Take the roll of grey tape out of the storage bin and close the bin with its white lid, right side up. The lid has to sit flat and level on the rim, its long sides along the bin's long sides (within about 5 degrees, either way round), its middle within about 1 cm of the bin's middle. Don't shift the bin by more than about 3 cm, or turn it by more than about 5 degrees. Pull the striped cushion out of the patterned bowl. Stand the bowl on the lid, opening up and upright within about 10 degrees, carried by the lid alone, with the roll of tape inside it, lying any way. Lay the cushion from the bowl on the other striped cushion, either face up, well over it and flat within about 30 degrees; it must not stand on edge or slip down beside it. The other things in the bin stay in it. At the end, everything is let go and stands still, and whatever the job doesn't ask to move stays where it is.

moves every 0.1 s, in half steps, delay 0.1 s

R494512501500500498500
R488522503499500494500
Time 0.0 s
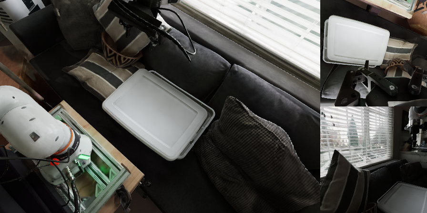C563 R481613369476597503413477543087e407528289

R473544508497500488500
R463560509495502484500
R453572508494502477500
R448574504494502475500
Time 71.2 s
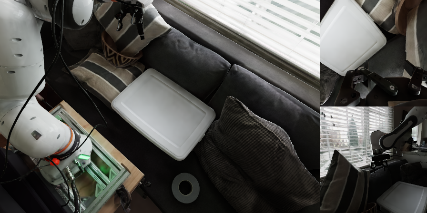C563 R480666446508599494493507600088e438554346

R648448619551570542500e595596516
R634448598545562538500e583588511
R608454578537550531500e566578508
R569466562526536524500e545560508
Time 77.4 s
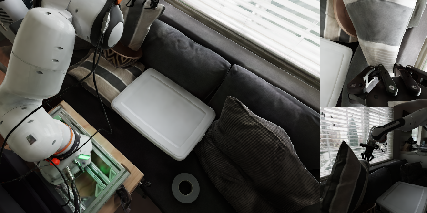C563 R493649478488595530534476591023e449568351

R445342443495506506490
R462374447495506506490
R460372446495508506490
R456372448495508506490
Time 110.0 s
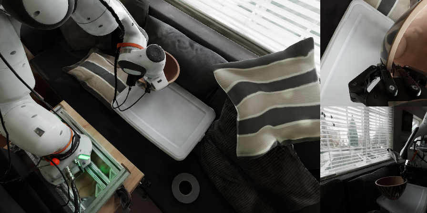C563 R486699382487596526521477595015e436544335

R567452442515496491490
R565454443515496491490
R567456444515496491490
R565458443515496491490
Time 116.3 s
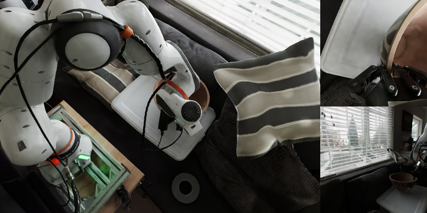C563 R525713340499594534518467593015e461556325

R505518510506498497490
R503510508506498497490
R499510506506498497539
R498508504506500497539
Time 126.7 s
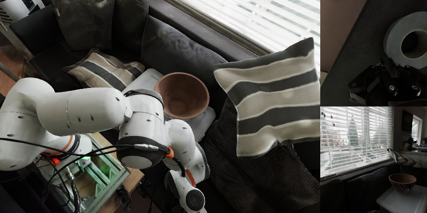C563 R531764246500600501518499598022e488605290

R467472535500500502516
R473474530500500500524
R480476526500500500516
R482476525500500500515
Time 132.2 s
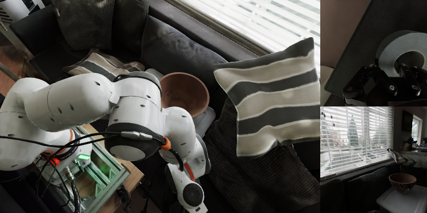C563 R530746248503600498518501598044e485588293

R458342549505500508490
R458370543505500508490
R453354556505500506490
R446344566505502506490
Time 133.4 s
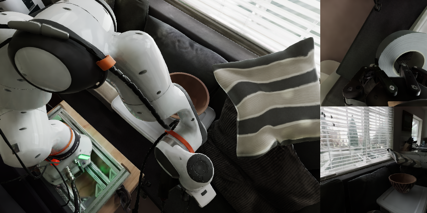C563 R525700261500600495517505598044e462551310

R452416614512502503490
R454434616512504503490
R460454615512504505490
R466468614510502505490
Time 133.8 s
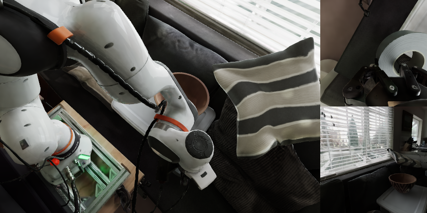C563 R524690272501600496517504598044e451542311

R470478614508502505490
R474482612508502505490
R477484608506502505490
R479484609506502505490
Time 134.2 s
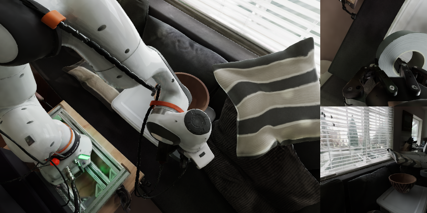C563 R524688287501600497518503598044e447540314

R480486611506502505490
R483486607506502505490
R487484607506500505490
R491484606506500505490
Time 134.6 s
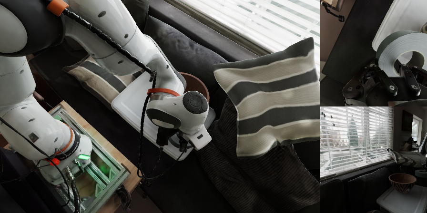C563 R525689304501600498518502598044e444541319

R491486602503502506490
R491488602503502506490
R493492602501502506490
R494494598499502506490
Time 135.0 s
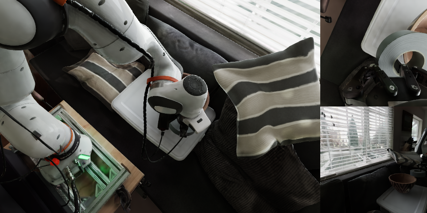C563 R526688318502600500517500598044e443541323

R494494598499502506490
R494494598499502506490e492506519
R496494598499502506490e494506520
R496492596499502506490
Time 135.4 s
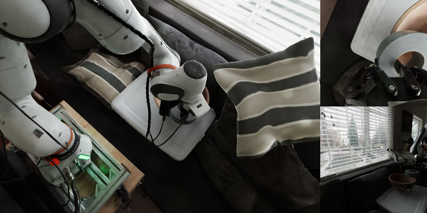C563 R527689333502600500517499598044e442543328

R496490592499502506490
R497488584497502506490
R493488564497502506490
R491488553497502506490
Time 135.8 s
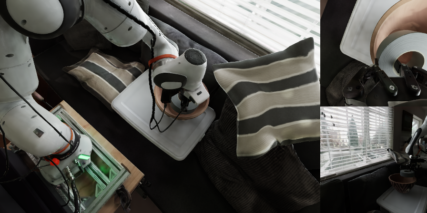C563 R529690347501600501518499598044e443546332

R490488543497502506490
R491486539497502506490
R489484537
R487484533
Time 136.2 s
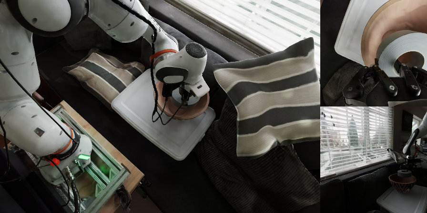C563 R530690354501600501518499598044e443548335

R486484523
R484484519
R484484519
R484484521
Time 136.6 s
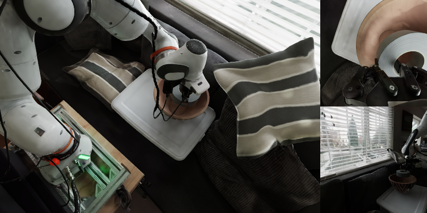C563 R530690357501600501518499598044e443549336

R484482523
R482482521
R483482515
R481482508
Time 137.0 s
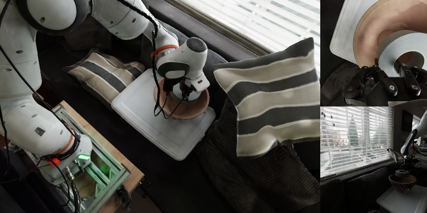C563 R531690359501600501518499598044e443549337

R482482504
R482482504
R482482504
R484482503
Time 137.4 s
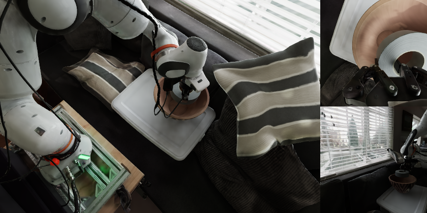C563 R530691360500600501518499598044e443550338

R486482501
R490484497
R492486495
R494492495
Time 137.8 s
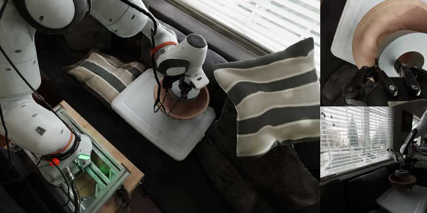C563 R529689361499600500518501598044e442549337

R494496495
R492502495
R494504497
hold
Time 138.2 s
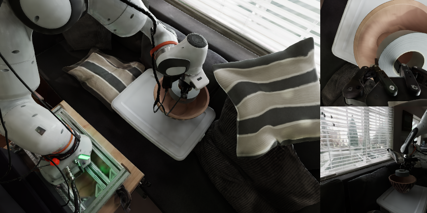C563 R528688360498600500519500598044e442548336

hold
R504500502
R506500503
R506500501
R506500501
R506500501
R504500500
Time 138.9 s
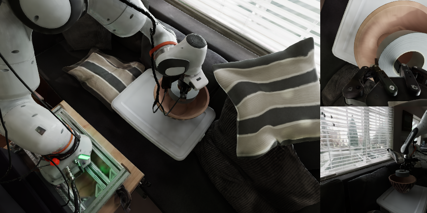C563 R528688360498600500519500598044e442548336

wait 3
R500516500
R500532500498500502490
R496562500
R496590500496500504490
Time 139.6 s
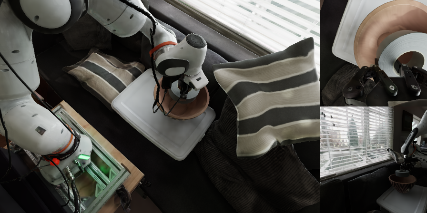C563 R528689360499600500518501598044e442549337

R496610502495500506490
R498622502495500506490
R506624505497500506490
R510624505497500506490
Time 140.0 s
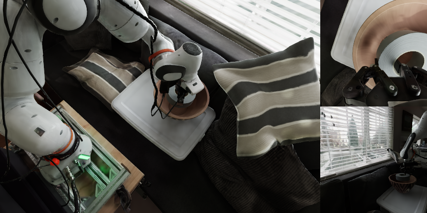C563 R525701359497600496518504598044e446554341

R510622505
R510622505
R510606505
R508590503
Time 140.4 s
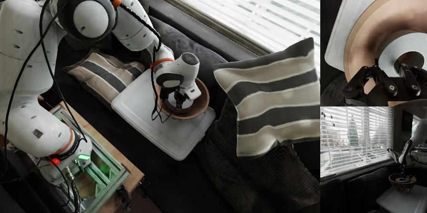C563 R525713359496600494518507598044e451563346

R508562505
R508542505
R505528506506502505514
R503522506506502505514
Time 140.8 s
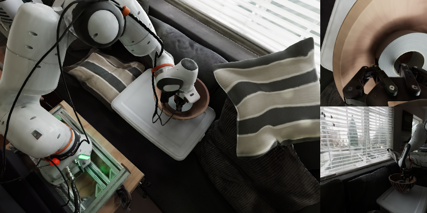C563 R526722359496600493518508598044e454569349

R500522504506502505514
R494524501504502504508
R486526495501502506500
R486526495e514512495
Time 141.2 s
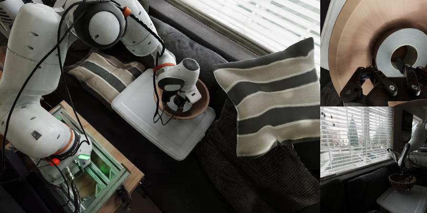C563 R527722360496600496518505598058e455570348

R490522495e512512497
R496514496
R502506496
hold
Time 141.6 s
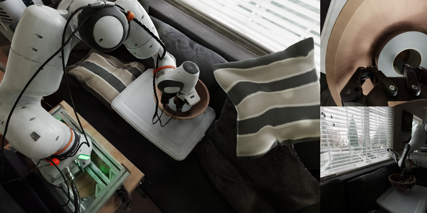C563 R526725360494600496519505598057e457571348

hold
R500482500502498498500
R500466500506500497500
R502422502515504491500
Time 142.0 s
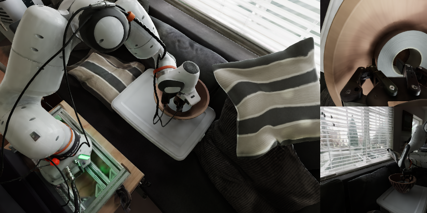C563 R526725360494600496518505598057e457571347

R504380504525506486500
R498348502534508483500
R490330497540510481500
R486348471544512480500
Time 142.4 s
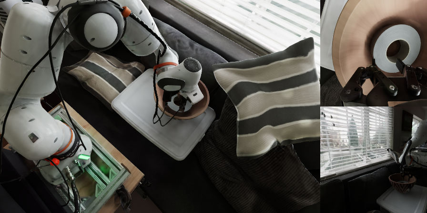C563 R531713362501600506521494598057e456563341

R484374448546512478500
R485410418546512476507
R488438403542510478507
R487462417528508482506
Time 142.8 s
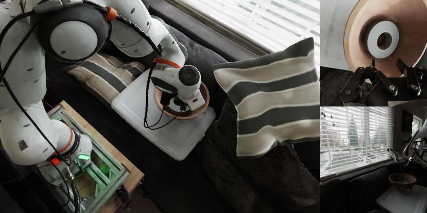C563 R533696357512594530525467591061e454549324

R485476440515504487500
R487478447519506486500
R485474444530508482500
R484476448525506486500
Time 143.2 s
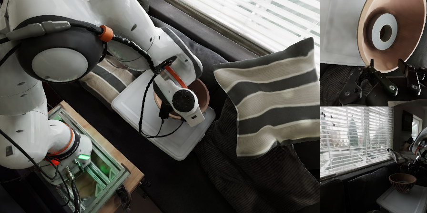C563 R535693348521588542525453585064e455546312

R492470427530508482507
R497466419534510481507
R489470437525508484505
R490470427528510482500
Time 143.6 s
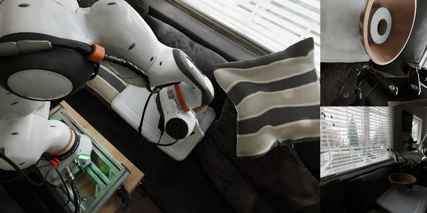C563 R537690339529578556523438575071e456544304

R490468425534512481500
R485474440527510486500e486488453
R488474429529512484507
R493472423534514483507
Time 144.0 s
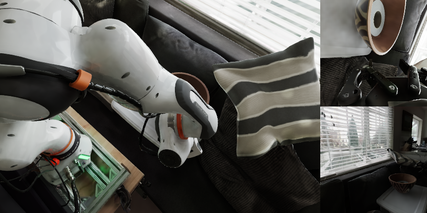C563 R539686329538565566519424563071e456544296

R491480443525512486506
R494484431527514484500
R496486429534514483500
R495494445527512488500
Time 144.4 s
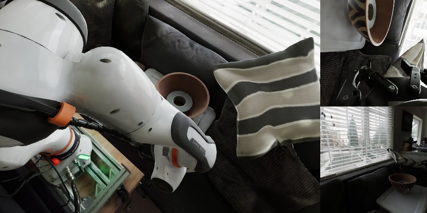C563 R541680319546549574514414549078e456544288

R498498434529512486507
R502496428533512485507
R503500444527508488505
R511510439529510486500
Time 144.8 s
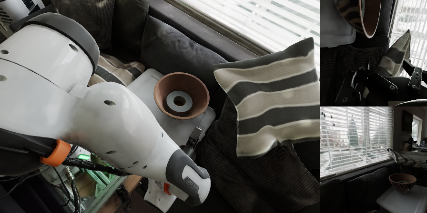C563 R543676309554531578508406532085e459548280

R519514439533508485500
R535524441540508481500
R549540440544510480500
R562558451544510480500
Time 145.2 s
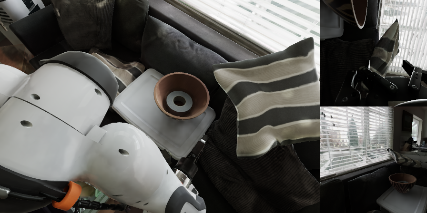C563 R546673301560514579501401516084e463554272

R571572464544510480500
R564568481533508485500
R571568486533510485500
R573560486533510485500
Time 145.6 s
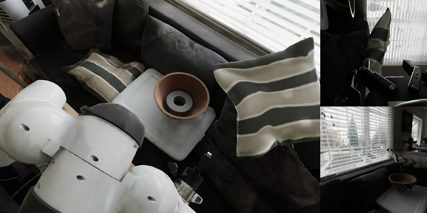C563 R555679293563488576490401493084e472575260

R568552484531510487500
R562550483529510488500
R554548483529508492500
R548542484527506494500
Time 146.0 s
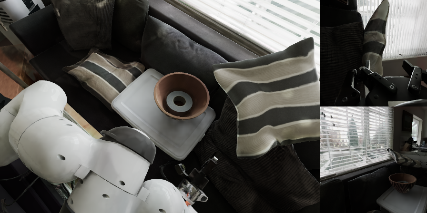C563 R564684291564472571480404481084e476592256

R539538487522504498500
R533536491518504500500
R529532494516504501500
R524528496516504501500
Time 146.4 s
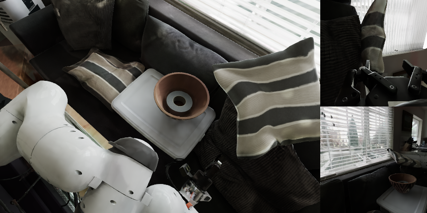C563 R570687289564463567475407473084e477604254

R522526498514502501500
R520528498514502501500
R520528500514502503500
R514526501512502505500
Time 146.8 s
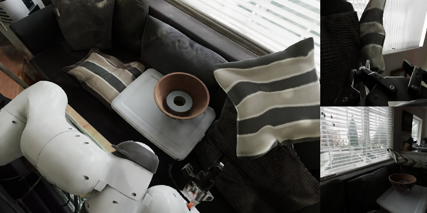C563 R572689288564458565472409469084e477609254

R510524503510502505500
R506520505507502507500
R504518504507500507500
R501516506505500506500
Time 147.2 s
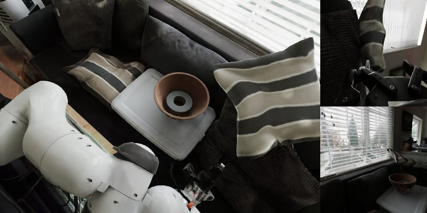C563 R574690287564456563471410467084e477613254

R501516506505500506500
R501516506505500506500
R501514508
R501508508
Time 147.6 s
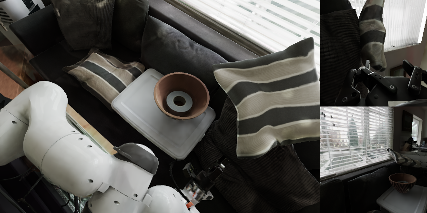C563 R574691287565456562472410466084e477613254

R501504506
R504500504
R502498502
hold
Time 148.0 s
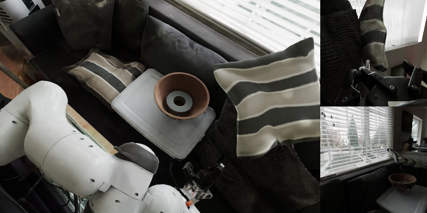C563 R574692288565456562473411464084e477614254

hold
hold
hold
hold
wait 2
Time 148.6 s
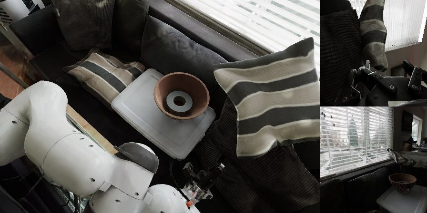C563 R574692288565456562473410464084e477614255

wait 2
R515492509
R529484519
R551474533
R568466544500502502500
R567468542
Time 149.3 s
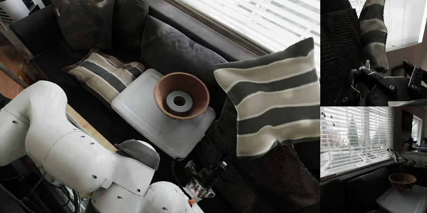C563 R577690290565456562473411464084e478614256

R562468544
R557470539
R544476528
R534482519
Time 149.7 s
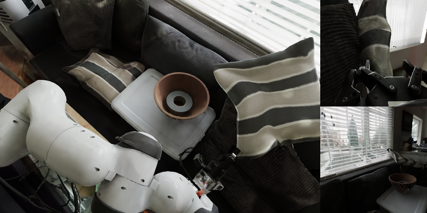C563 R586685298565456562473410465084e480612260

R521492508
R514498499
R510500495500502504460
R508500495500502504460
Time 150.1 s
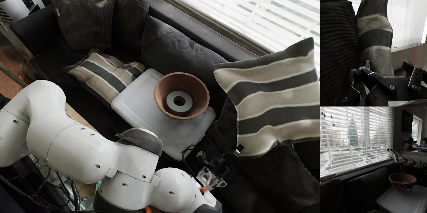C563 R588683300565456562473410465084e481611262

R508500495500502502460
R508500495500502502460
R506498495500502502460
R504498496502502502460
